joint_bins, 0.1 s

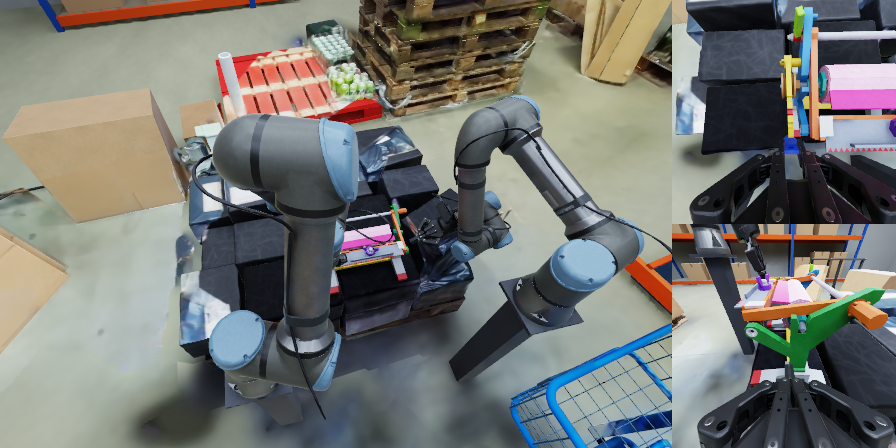R joints -71 -160 -132 49 144 -57, 366 -183 115, 0 87 -50, 100 0 0, 0. L joints -113 -117 -124 -197 -96 158, 285 168 186, 28 0 -96, -1 -100 0, 21. Camera -264 245 1146, 59 -12 -79, -22 -98 -1

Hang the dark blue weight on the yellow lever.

128 128 128 128 128 128 0 128 127 128 128 128 128 0
